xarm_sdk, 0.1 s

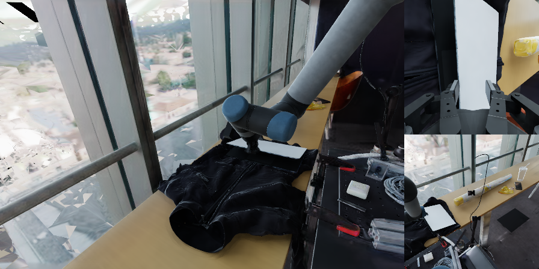R 580 -104 102, 0 -69 -72, -1 -72 69, 40. Camera 334 578 474, 55 -72 -41, -81 -57 -8
arm.set_servo_cartesian([580.0, -103.7, 101.9, 136.0, -0.1, -0.4])
arm.set_gripper_position(400)

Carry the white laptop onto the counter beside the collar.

arm.set_servo_cartesian([579.4, -95.6, 94.1, 135.2, 0.1, -0.4])
arm.set_gripper_position(398)
